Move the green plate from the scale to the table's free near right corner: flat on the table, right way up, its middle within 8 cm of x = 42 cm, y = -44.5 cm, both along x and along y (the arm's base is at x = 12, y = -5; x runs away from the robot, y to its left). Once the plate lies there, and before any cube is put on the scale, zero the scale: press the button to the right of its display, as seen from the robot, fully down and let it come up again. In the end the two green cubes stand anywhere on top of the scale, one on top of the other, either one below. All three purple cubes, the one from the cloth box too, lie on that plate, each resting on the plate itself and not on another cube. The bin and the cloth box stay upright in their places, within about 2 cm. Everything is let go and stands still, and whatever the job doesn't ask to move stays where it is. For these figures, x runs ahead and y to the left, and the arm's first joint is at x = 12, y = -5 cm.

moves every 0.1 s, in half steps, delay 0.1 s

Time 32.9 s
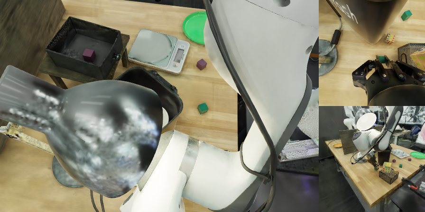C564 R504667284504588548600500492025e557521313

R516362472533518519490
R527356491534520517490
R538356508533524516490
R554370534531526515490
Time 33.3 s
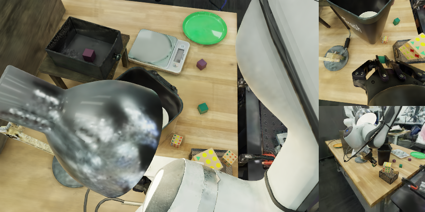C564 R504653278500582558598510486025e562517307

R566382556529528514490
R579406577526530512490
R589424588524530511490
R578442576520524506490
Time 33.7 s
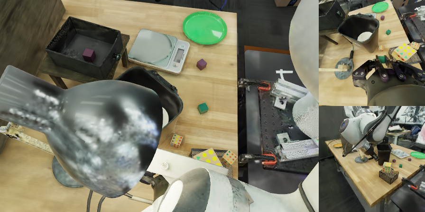C564 R509641283501574567595521475025e569511305

R579454581520524506490
R582460588520528506490
R581464589518528505490
R585468594517530506490
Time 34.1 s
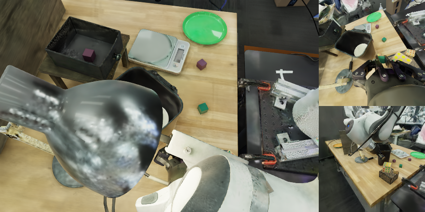C564 R517638292506569572590527466025e574508305

R585470597517532506490
R587470601517534506490
R573470580514528504490
R570474580512528503490
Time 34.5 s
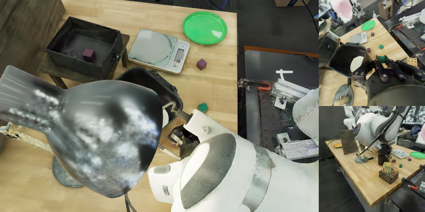C564 R525638303513565575583534456025e577505307

R572478581510530504490
R577482592510534504490
R566482575508528503490
R563486576505528503490
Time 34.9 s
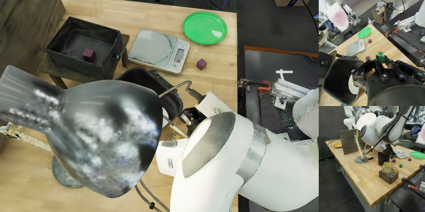C564 R532639314522561576576538447025e579504309

R563490576504530505490
R567494585504532505490
R557492570502526504490
R554494572501528503490
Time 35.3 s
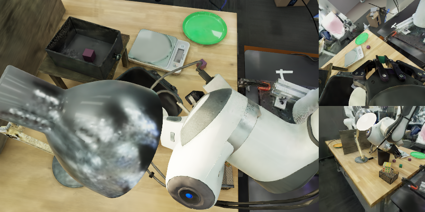C564 R538640325530560574567542439025e580503312

R550494577500528504490
R551498587500532504490
R545494571498526503490
R538494574498526503490
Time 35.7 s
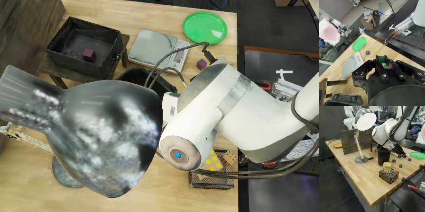C564 R542643336539561569557543430025e580503315

R530494579497524505490
R526496590497526505490
R522494573497520505490
R512494574495520504490
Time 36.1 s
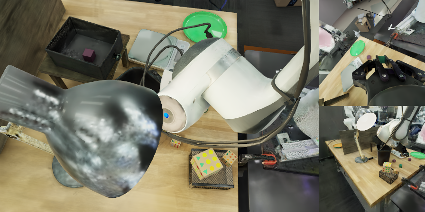C564 R544645347546563563546543423025e580503320

R502494575492520502490
R491496585490522501490
R491496570491516499490
R478500569488516500490
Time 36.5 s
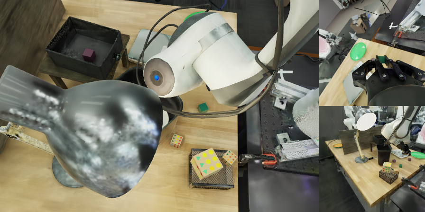C564 R543645359550566556536543417025e580503324

R468504565487516499490
R458506570484518499490
R467504555485514498490
R462508552482514498490
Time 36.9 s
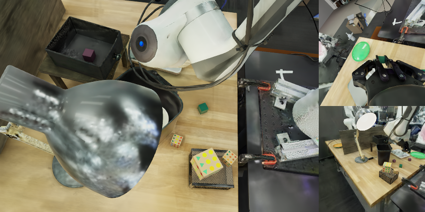C564 R538646370552569550529541413025e578505329

R455508548478514500490
R444508550476516501490
R456506539478514500490
R451508540477512499490
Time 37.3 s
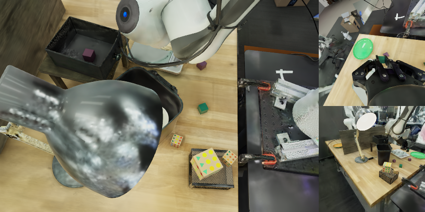C564 R530647378553574542522536409025e574508334

R445512538474510500490
R433512542470510502490
R448510533476508501490
R445516534473506502490
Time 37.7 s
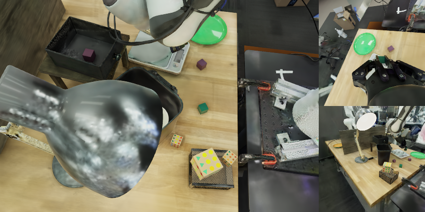C564 R521648386552579533517528406025e570513339

R441522529470504502490
R433524531465502503490
R444520524470502502490
R455528519470500502490
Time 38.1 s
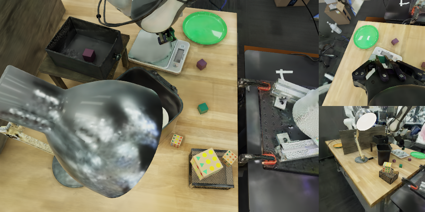C564 R512651392550583524515519403025e566518345

R465534506470498502490
R472536499470498502490
R474532496472498503490
R477528495476498504490
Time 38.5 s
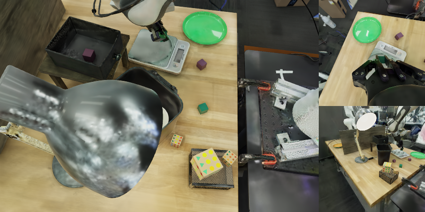C564 R507657396548586517516510402025e563524349

R482516491479498503490
R487512487485500502490
R492512483486500500490
R495512482487500501490
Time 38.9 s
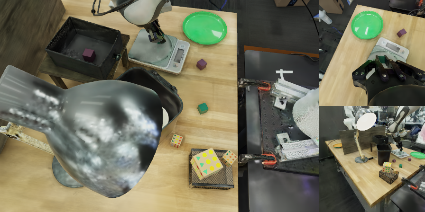C564 R505661397547587513517506402025e561528352

R496514483487500501490
R498514485487500501490
R500510486487500501490
R500504486488500500490
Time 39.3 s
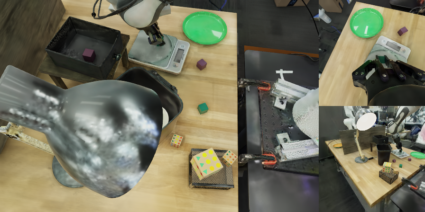C564 R505663397547587513517505402025e561529353

R500504486488502500490
R500504486488502500490
R500504486488502500490
R500504486488502500490
R500504486490502501490
R501504487493500500490
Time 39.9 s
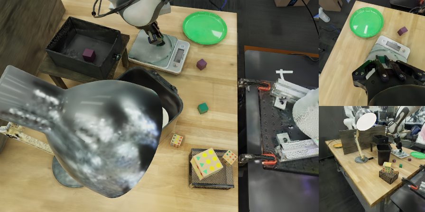C564 R504663397546588511517503402025e561529353

R501504487494500498490
R501504487
R501504487
R501504487
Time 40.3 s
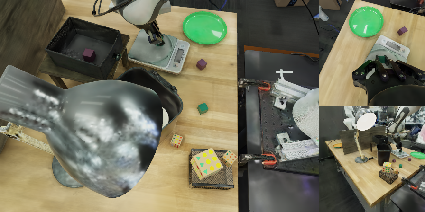C564 R504663397546588510517502402025e561530354

R501502491496502500537
R502500497496502500537
R493482496497506501537
R486464496499508502527
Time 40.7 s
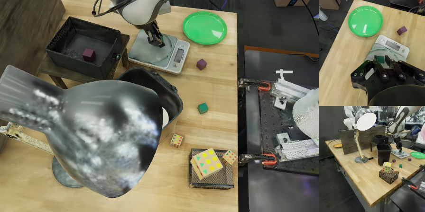C564 R504664396546588509516501401040e561530354

R488454490502524504517
R496450481505538508508
R514454466507548507500
R526454455509554508500
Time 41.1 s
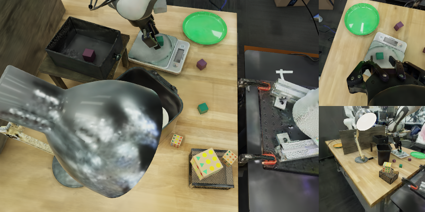C564 R501662395543590504505502400062e561530354

R545458436510554511500
R557462422511556512500
R569468411511552512500
R577470405511548512500
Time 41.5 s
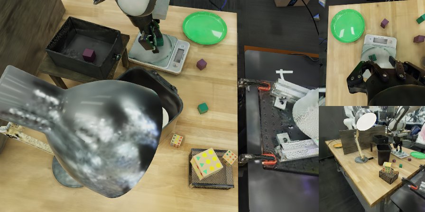C564 R502660387538592495478504402062e564525352

R575470412511540509500
R578472412511538509500
R579474410511536509500
R581476407511536509500
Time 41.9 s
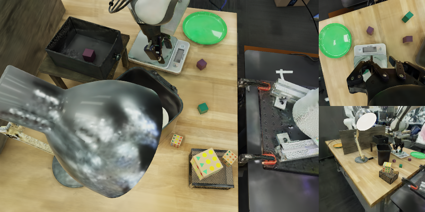C564 R510660374531594490457505410062e570516347

R568474427510526506500
R568476427510530506500
R568476423511536509500
R561478434509532508500
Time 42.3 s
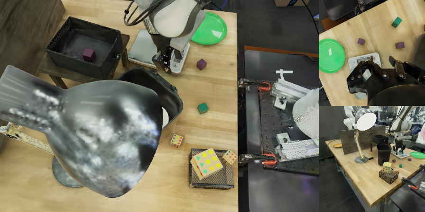C564 R515661365527596489446506416062e574511343

R567478429511536509500
R570478424511542512500
R562478435511536509500
R568478430511538509500
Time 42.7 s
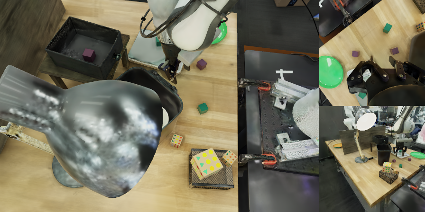C564 R521662355521597487431505428062e578507339

R568478427511540512500
R560478439510534511500
R562480440511534509500
R559478445509532508500
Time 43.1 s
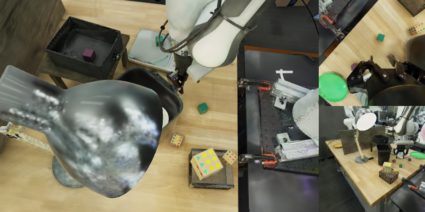C564 R526662346514598487419503441062e582503334

R554480449509530508500
R550480456507526507500
R543480470508520505500
R539480475507516504500
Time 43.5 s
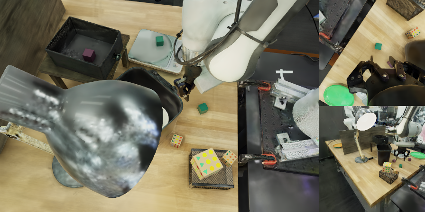C564 R531662339509599487412502453062e585501330

R535480479507514504500
R533480478507514504500
R533480478507514504500
R533482478507514504500
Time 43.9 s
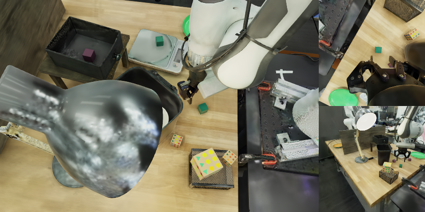C564 R533662336507599488409501458062e587500329

R533482478505512503500
R531482482505510503500
R526480488505508503500
R523480493505506503500
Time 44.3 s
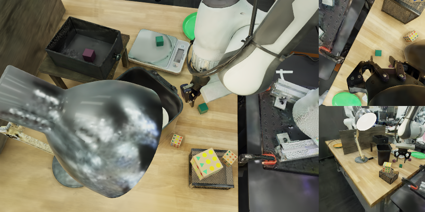C564 R535663334505599488407500462062e587500327

R522480495506504502500
R521482497504504500500
R521482497
R519482500
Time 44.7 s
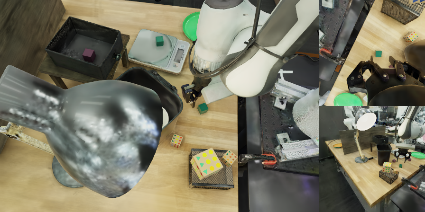C564 R536662333505599488407501464062e588499327

R511484502
R505488503
R501494503
hold
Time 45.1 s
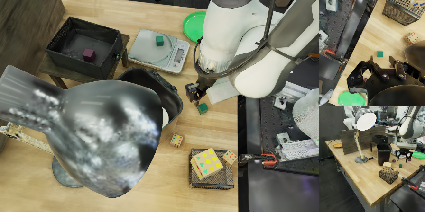C564 R538660333504599490407500465062e592498324

R499504502
R497506501
R497506501
R498506499
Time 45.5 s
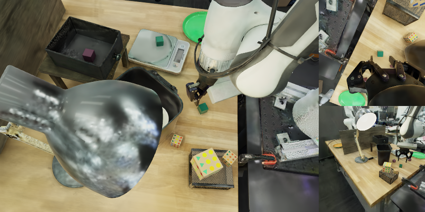C564 R538659333504599491406500465062e593498324

R498506499
R498506499
R498506499
R497504498
R496504500
R496502500
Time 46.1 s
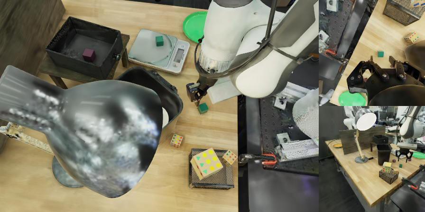C564 R538660333504599490406501465062e592498324

R496500500
hold
hold
hold
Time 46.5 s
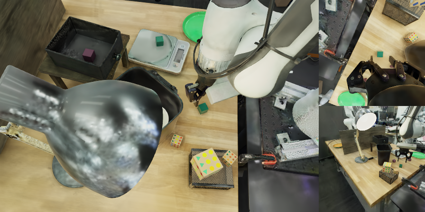C564 R537660333504599490406501465062e591498325

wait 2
R501506498
R498512496500496500500
R496528495
R494542494
R493554496
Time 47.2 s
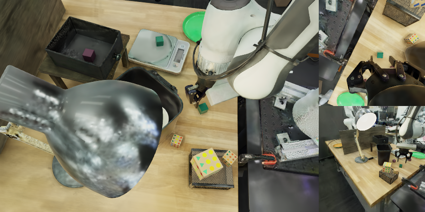C564 R538662332505599490407501463062e588499326

R493562496
R492556497
R492546497
R493528500
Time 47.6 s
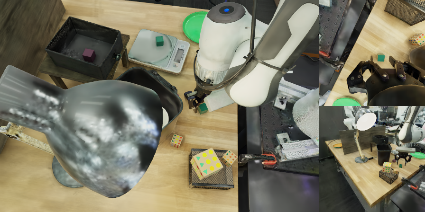C564 R538669331506599489407502463062e582503328

R492516502
R492506502
R492502502
R493500503504500505460
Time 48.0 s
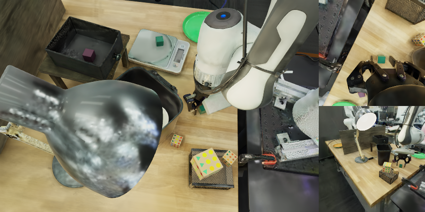C564 R538671331506599489407502463062e579505330

R493500503504500505460
R497502501502500504460
R502502501502502501460
R504502500500502500462
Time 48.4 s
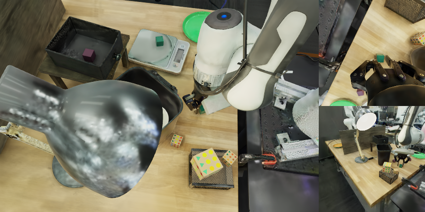C564 R536671331505599490407500462032e578505330

R506500499500502500473
R506500499500500500475
R506500499500500500475
R506500499500500500475
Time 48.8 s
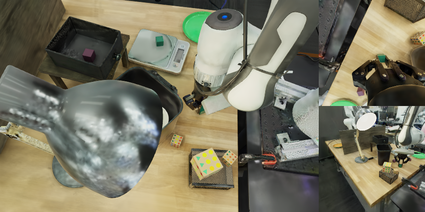C564 R536671331504599490407500463025e578505330

R506500499
R504500498
R504500498
R504500498
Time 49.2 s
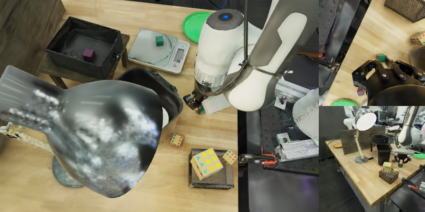C564 R536671332504599491407500463025e579505330

R498476506
R495454516
R480446539498502499490
R463440562498504499490
R448440581497504501490
R453452570
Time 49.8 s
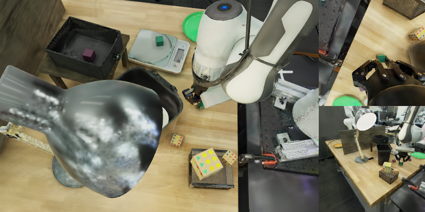C564 R535667336504599490406500465025e582503330

R451458573497502501490
R450462575500500500490
R443462582500500500490
R451466569
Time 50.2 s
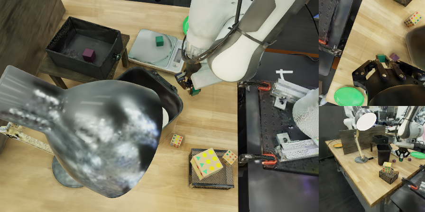C564 R529663346503600491405499468025e585502331

R450466570500502500490
R450464575
R446462584502502501490
R453468570
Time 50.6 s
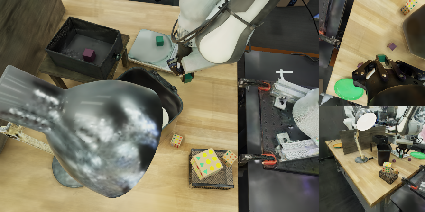C564 R523659356501600492404499471025e585502333

R455466571500502500490
R455464574498502499490
R452458583500502500490
R458464570
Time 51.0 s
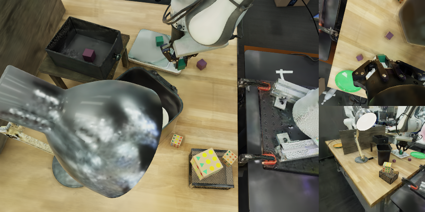C564 R518655365500600493403498474025e586502335

R457466575498502499490
R458466577
R453464589497502498490
R460470574
